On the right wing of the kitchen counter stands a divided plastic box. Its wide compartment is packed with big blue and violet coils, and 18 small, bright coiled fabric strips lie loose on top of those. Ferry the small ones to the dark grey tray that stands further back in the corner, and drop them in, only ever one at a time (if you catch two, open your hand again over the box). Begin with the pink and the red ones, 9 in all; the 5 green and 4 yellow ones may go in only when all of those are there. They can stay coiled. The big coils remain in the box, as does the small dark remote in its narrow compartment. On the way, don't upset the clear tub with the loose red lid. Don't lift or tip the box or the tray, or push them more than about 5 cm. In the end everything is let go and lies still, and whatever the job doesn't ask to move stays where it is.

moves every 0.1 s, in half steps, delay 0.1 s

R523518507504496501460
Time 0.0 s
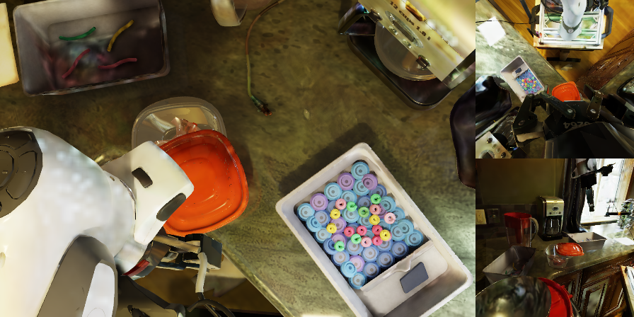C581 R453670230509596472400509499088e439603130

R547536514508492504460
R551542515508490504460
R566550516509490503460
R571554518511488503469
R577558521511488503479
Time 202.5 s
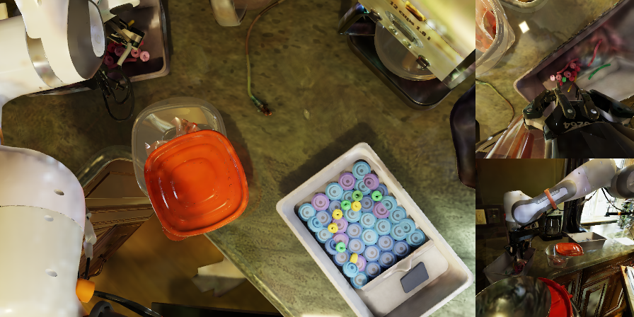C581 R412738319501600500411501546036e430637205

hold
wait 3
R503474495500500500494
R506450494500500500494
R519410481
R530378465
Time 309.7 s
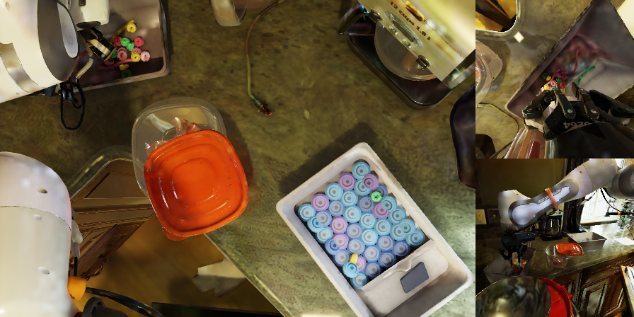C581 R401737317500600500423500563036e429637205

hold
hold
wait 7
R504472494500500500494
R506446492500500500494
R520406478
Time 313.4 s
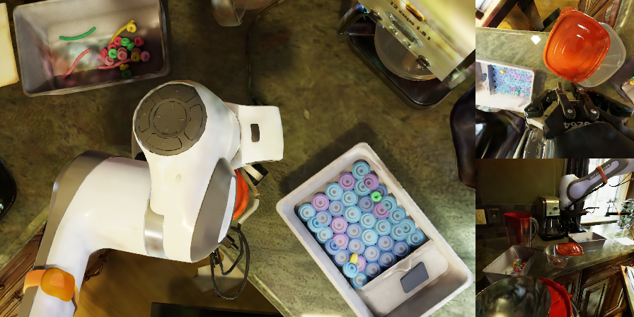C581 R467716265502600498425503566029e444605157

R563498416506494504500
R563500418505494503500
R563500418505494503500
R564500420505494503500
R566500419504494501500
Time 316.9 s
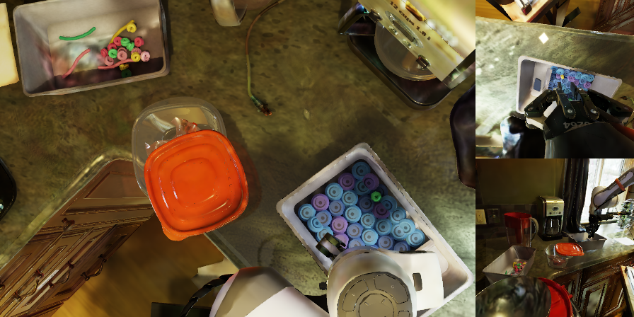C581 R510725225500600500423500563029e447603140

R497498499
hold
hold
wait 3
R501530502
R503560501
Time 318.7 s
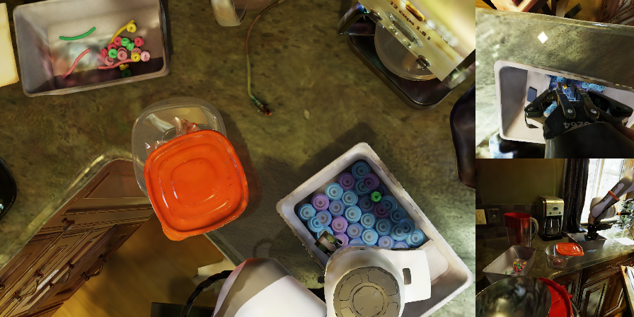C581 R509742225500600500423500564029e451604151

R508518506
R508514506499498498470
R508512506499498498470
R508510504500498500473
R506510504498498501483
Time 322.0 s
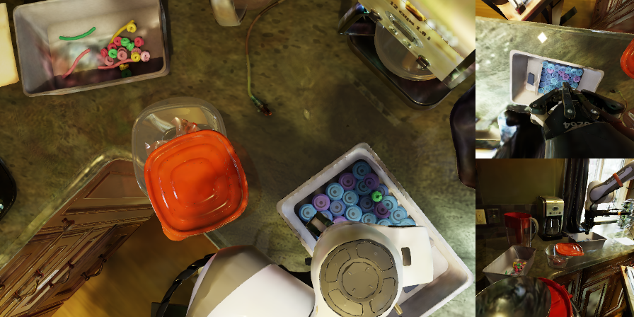C581 R506719233500600500423500564004e446603141

R500506500
R500506500
R500506500
R500504500
R501504502
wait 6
R482488521
R461478536
R442476553
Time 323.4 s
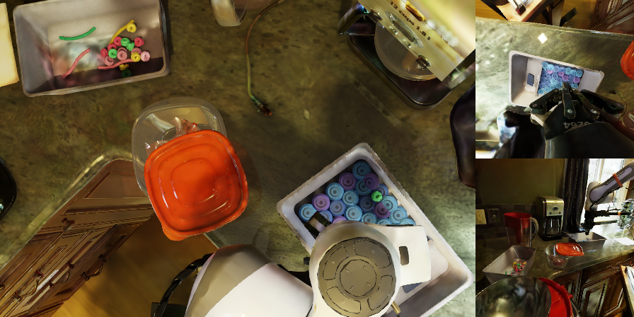C581 R505719233500600499423500563004e446603141

R429476564
R421480566
R417486566
R417492566497504505495
R418494565497504505495
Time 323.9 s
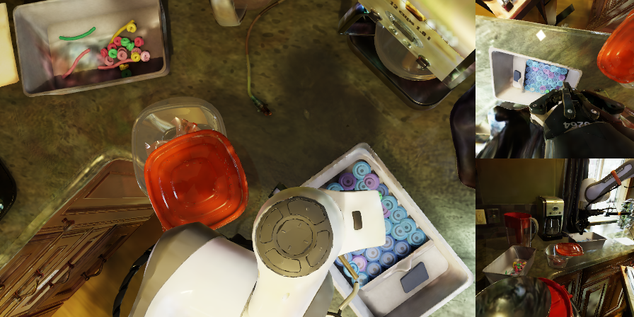C581 R492716244502600501422501562004e445603143

R418496565497504505495
R419496567496506506495
R419496567496506506495
R419496567496506506495
R419496567496504506496
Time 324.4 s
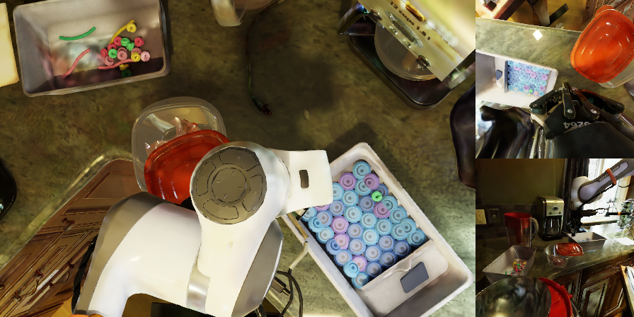C581 R478716256503600502422501562004e444603149

R417496568496504506495
R417496568496504506495
R417496568496504506496
R417496568496506506496
R417496568496506506496
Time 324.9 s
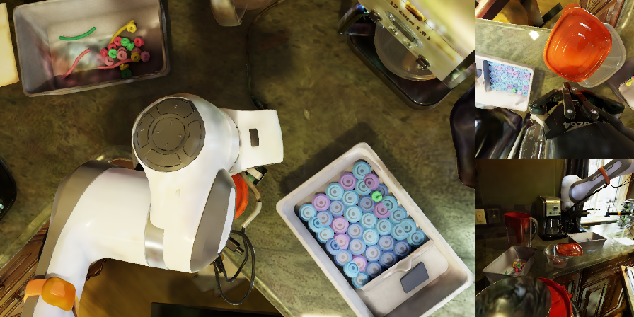C581 R464716268502600502421501562004e443605157

R417496568496506506496
R417496568495504504496
R417496568495504504496
R417496568495504504496
R419496567495504504496
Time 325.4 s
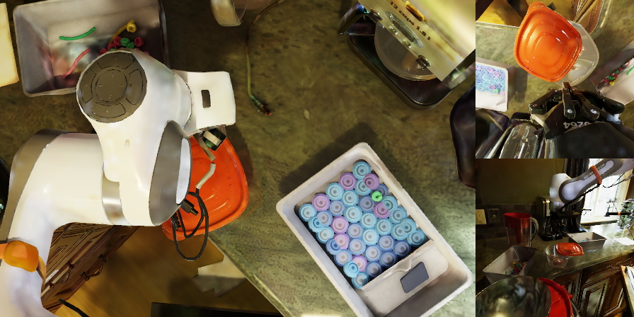C581 R449716280502600503422500562004e442607166

R419496567493504504496
R419496567492504503496
R420496569494504502496
R420496571494504502496
R420498571494504500496
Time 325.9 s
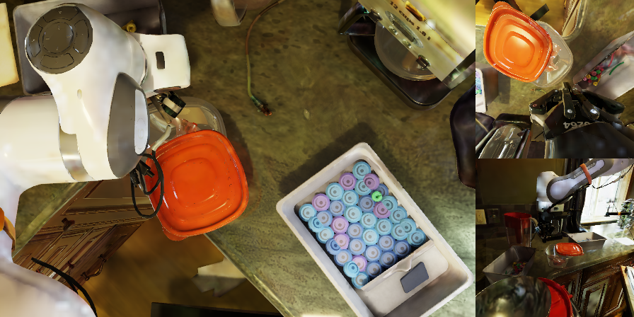C581 R435716292500600502422499562004e439612176

R422498570494504500496
R422498570496504499496
R423498572495504497496
R425498571495504497496
R425506571495504497496
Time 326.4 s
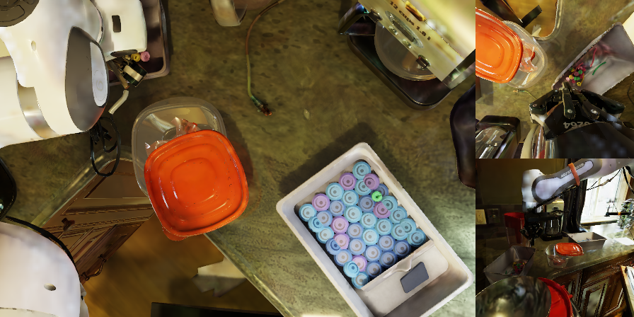C581 R420716303499600502422498563004e436619187

R425514571
R426522569
R434542562
R446556554
R456560544
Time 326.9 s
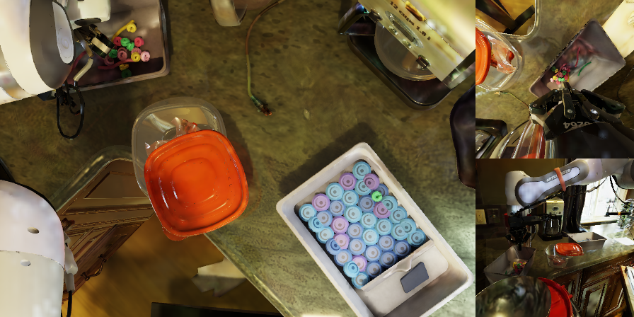C581 R407721314499600501422498563004e432628197

R467550534
R477542525
R483532518
R488526515
R489522512
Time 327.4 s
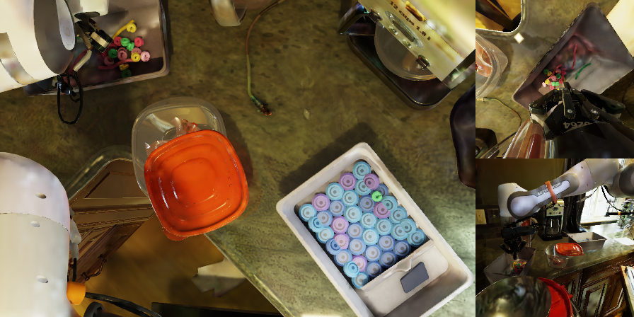C581 R403732318499600499423500563004e429637204

R489518512
R487516513
R487512513
R487512513503500497532
R489512512503500497532
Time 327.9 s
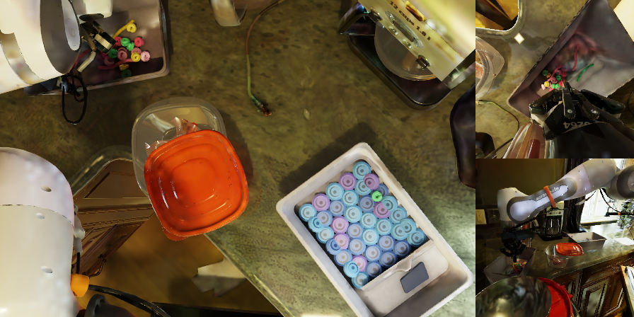C581 R403736318499600498423500563005e429639205

R489512512503502497530
R489508512503502497521
R491504511503502497512
R491500511
R491498511
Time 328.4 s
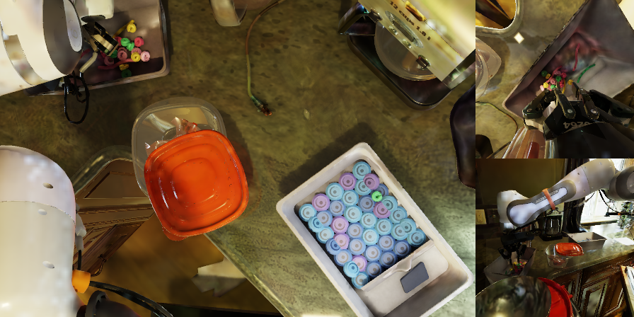C581 R402738318499600498422500563036e429640206

R491496511
R491496511
R492498509
R496500506
hold
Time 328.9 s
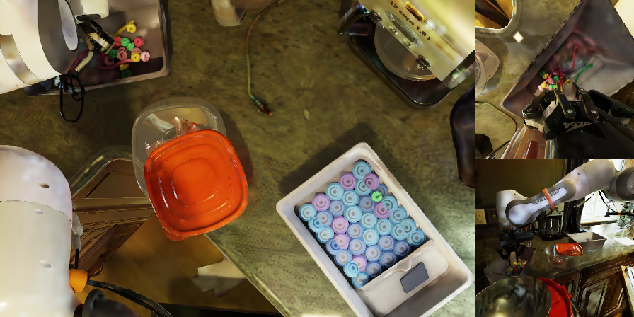C581 R401737319500600500423500564036e428640206

hold
hold
hold
hold
hold
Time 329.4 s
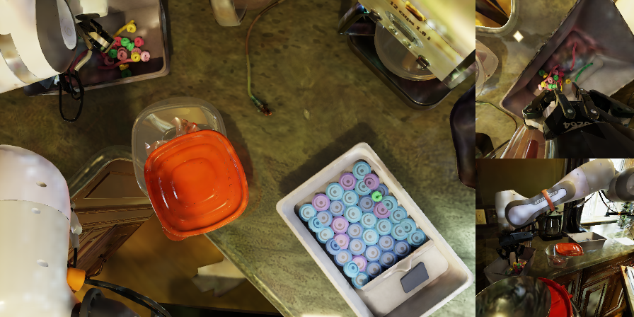C581 R401738320501600500423500564036e428640206

hold
R505460496500500500494
R510422492500500500494
R530390477
R553370457496502501500
R572392438494504502500
R584422423492502503500
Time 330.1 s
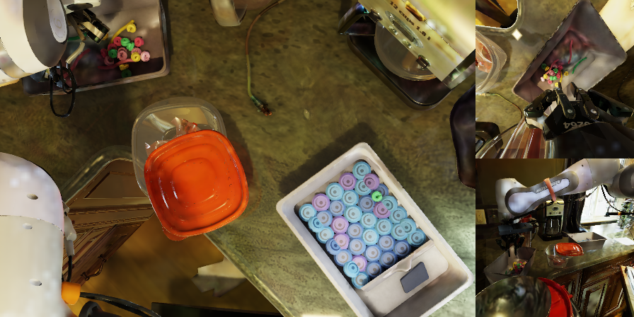C581 R405724321501600503424499565030e429636203

R587456412492500503500
R585480406491500503500
R582492403491500505500
R578496406494500506500
R578498411498500507500
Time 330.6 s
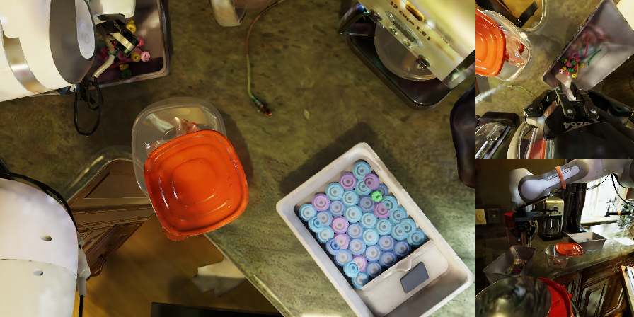C581 R422716313503600501427502568030e435626195

R578498411498500507500
R576496411500500506500
R574496412500498506500
R574496412500498506500
R572496413501498508500
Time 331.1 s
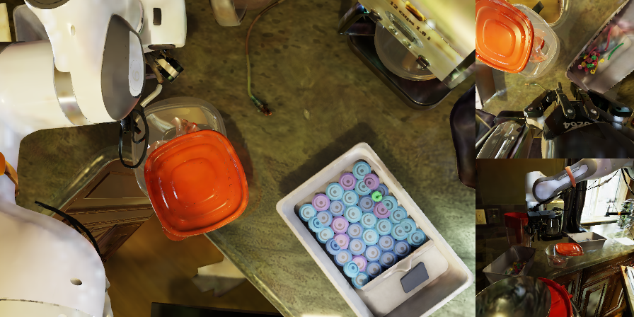C581 R438716303503600500429503570030e439618187

R573496415501500508500
R573496415501500508500
R571498417500500506500
R570498418500500506500
R570498418503500508500
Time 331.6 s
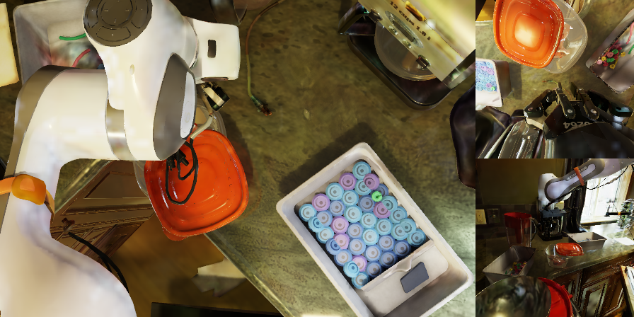C581 R455716292503600499431503572030e443613179

R568498420503500508500
R568498420503500508500
R568498420503500508500
R566498421503498508500
R565498422502498506500
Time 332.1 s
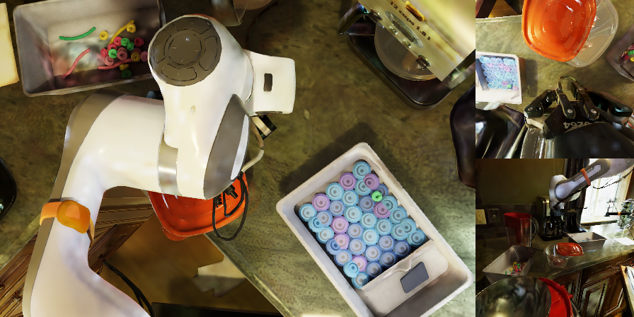C581 R471716282503600499433503575030e446610172

R565498423502500506500
R564498426502500506500
R566500425504500507500
R566500425504498507500
R564500426504498507500
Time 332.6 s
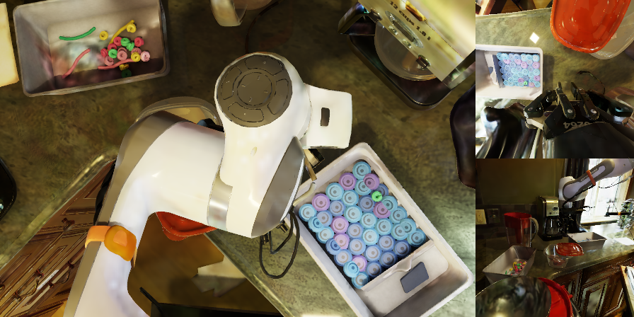C581 R487716272503600498436503576030e448608167

R563500429504500505500
R561500429504500505500
R561500431504500505500
R561506431504500505500
R560512434504498505500
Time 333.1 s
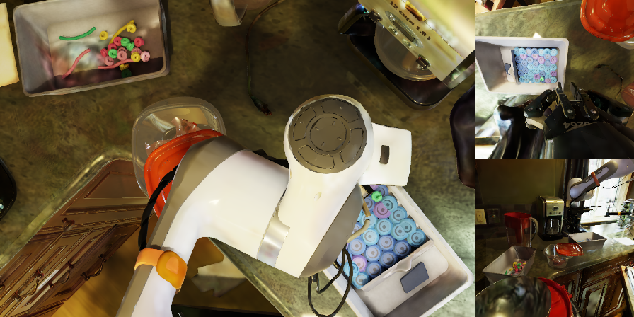C581 R503716262503600498438503578030e450607163

R553516438504498505500
R536514450504498507500
R521522461504496507500
R511526469504496507500
R504532475504496505500
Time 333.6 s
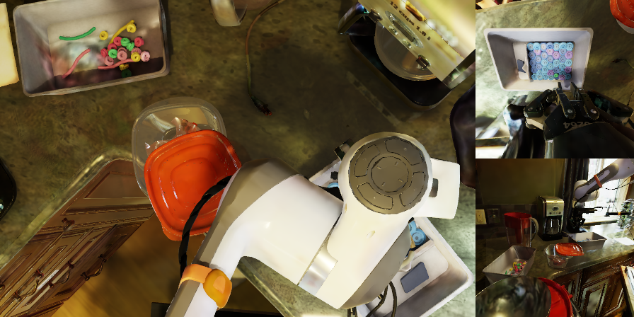C581 R515718254502600498439503579030e452607162

R503532478504496505500
R500530481504496505500
R501528483504496505500
R501526483504496505500
R501524483504496505500
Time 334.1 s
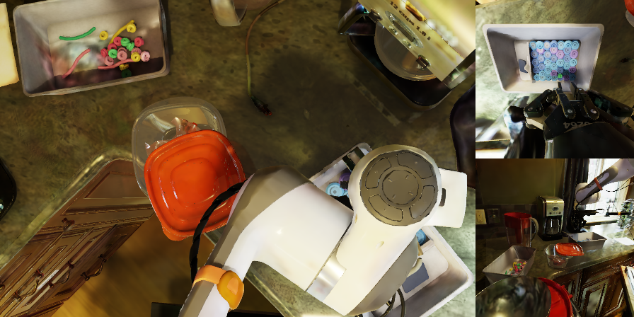C581 R518722252503600498439503579030e453607162

R501524483504496505500
R497520486504496505500
R494516487504496505500
R491512491504496505500
R491510491504496505500
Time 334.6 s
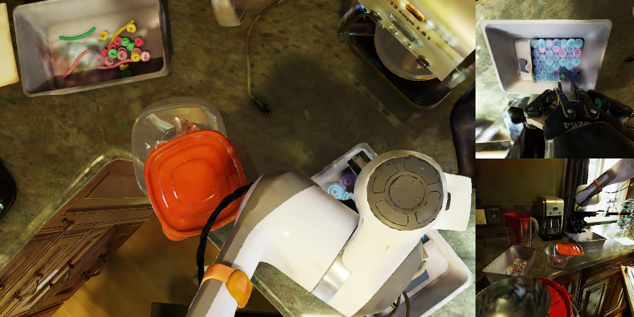C581 R519724251503600498439503579030e454608163

R491510491504496505500
R491510491502496506500
R491508491502496506500
R491504492
R494500496
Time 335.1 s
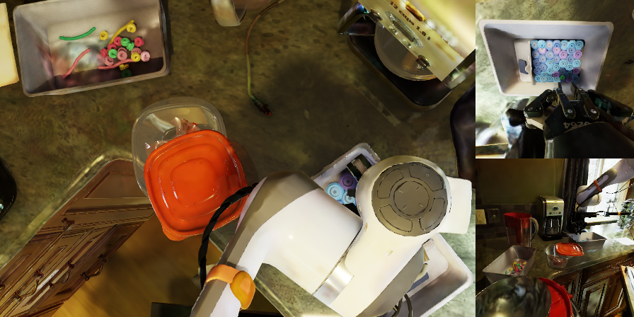C581 R519725250501600499438501578030e454608163

R494496500
R494494500
R496494499
R497494499
R499496498
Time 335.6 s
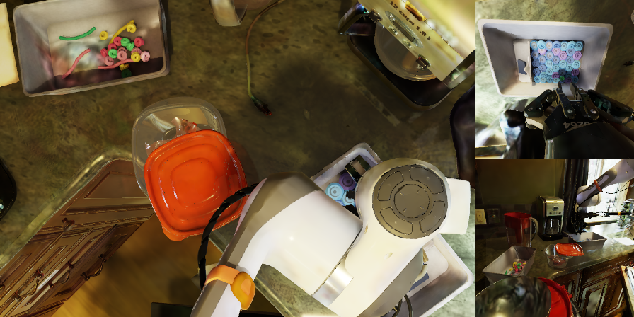C581 R518725250500600500437500578030e454608163

hold
hold
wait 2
R501530502
R504560505
R506574506
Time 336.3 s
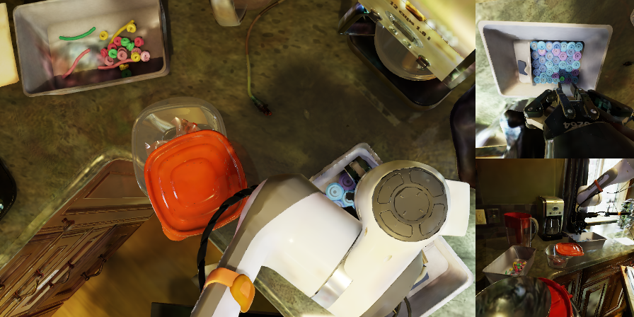C581 R518726249500600500438500578030e454608163

R509586508
R509588508
R509572508
R508556506
R509534508
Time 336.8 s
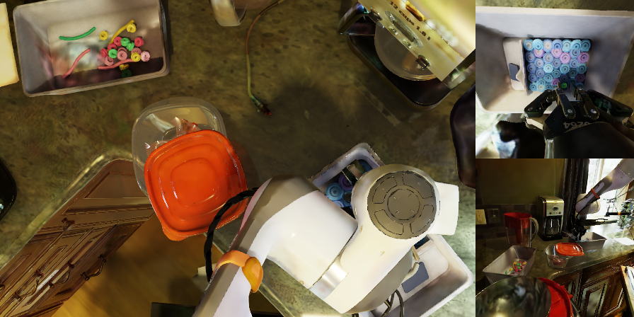C581 R517739249499600500438500578030e456610168

R509520508
R509512508
R507510508
R507510508
R507510508
R506510506
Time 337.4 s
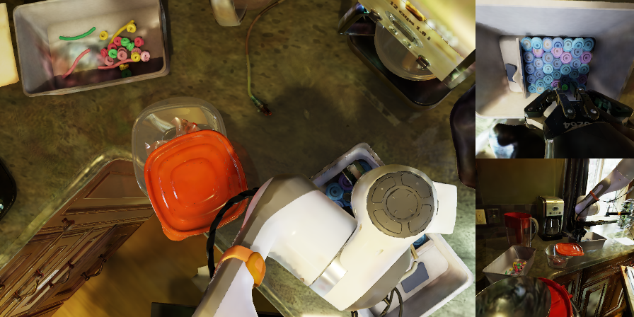C581 R517741249499600500438500578030e457611170

R506508506
R506512506
R506516506
R506512506
R504508505
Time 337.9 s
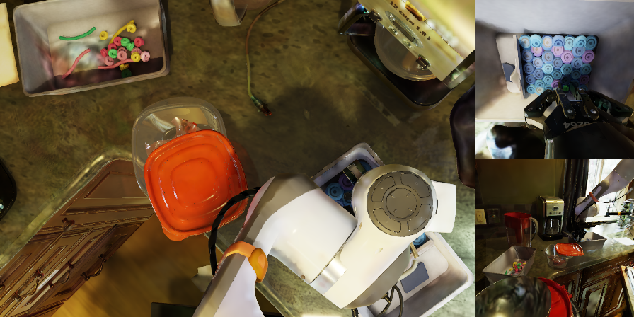C581 R518743249500600500438500578030e457611171

R504506505500500500469
R504506505500500500469
R504506505500500500473
R500508506500500500482
R498508507500500500487
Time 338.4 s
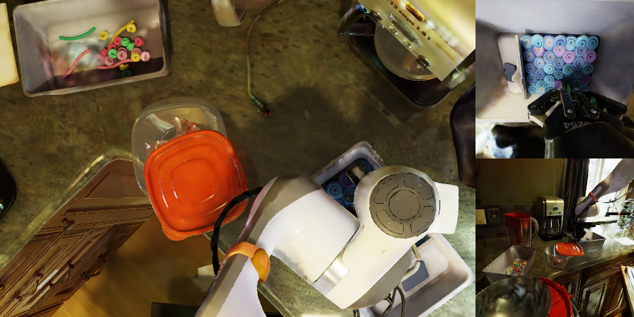C581 R518743249500600500438500578013e457611171

R498508507500500500487
R498508507500500500487
R500508506
R499508504
R499508504
R499508504
R497470505
R497434505
R488400508
R475374502
R454364503
R437364502496504499490
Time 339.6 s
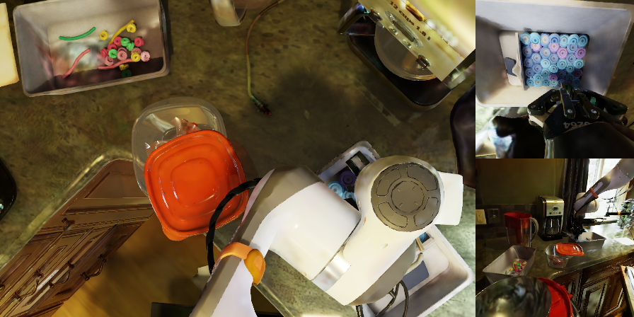C581 R518734253500600502436498577013e456610168

R449400494493504498490
R467436484493504498490
R487466473493506498490
R498482469491506499490
R498484469491506499490
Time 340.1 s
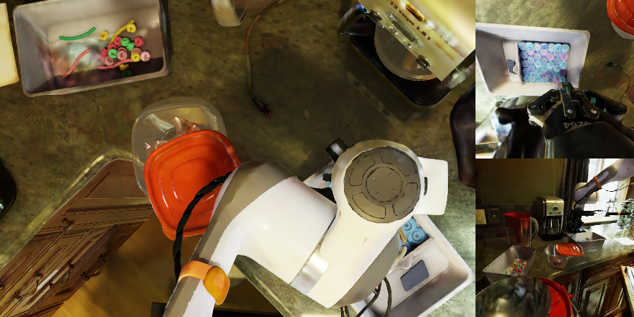C581 R511721257499600504436497577013e452607162

R499484471491506499490
R501482477495506497490
R499484484
R497488491
R494496496
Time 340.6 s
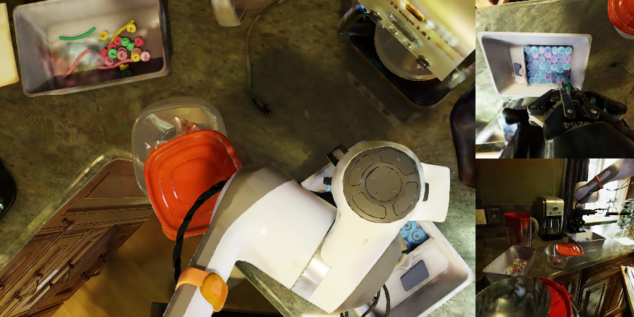C581 R511719254500600500438500578013e452606160

R495502497
R495506497
R497506499
hold
hold
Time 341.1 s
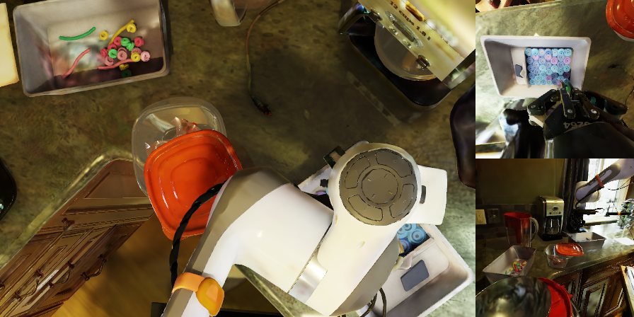C581 R510719253500600499438500579013e451606159

R503500503
R503500503
R503500503
R503500503
R501500504
R501500504
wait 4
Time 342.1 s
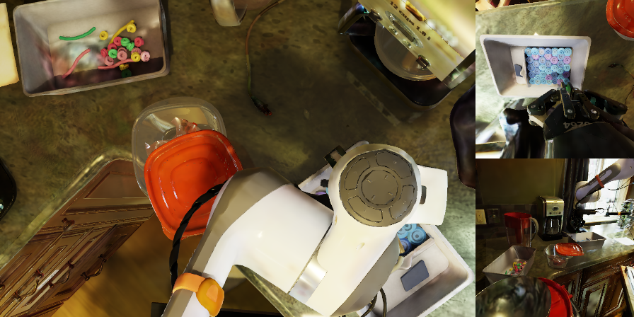C581 R511719253500600500438500579013e451606159

R477492514
R456480525
R433478539
R418480544
R414484546
R415488543
